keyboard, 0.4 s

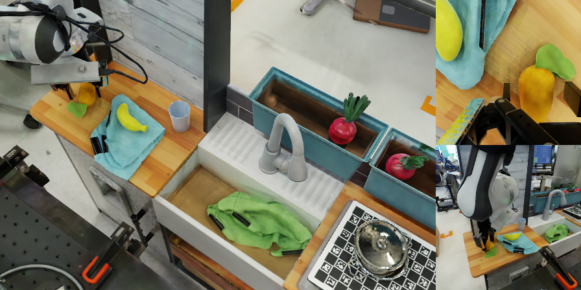R -318 847 668, 1 100 -2, -100 1 -10, 61. Camera 876, 0 85 53, 100 0 0

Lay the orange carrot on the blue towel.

> x44
